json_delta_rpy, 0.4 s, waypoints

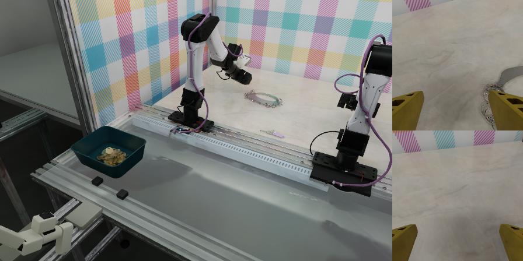R 379 -298 73, 89 8 -45, 4 -99 -10, 94. L 409 244 75, 79 -13 -60, -24 -96 -11, 74. Camera -907 -241 661, 72 42 -55, 50 -87 0

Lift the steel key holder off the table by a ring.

{"left": {"position": {"x": 11.1, "y": -57.6, "z": -7.8}, "rotation": {"roll": 12.6, "pitch": 17.9, "yaw": -25.3}, "grip": 0.64}}
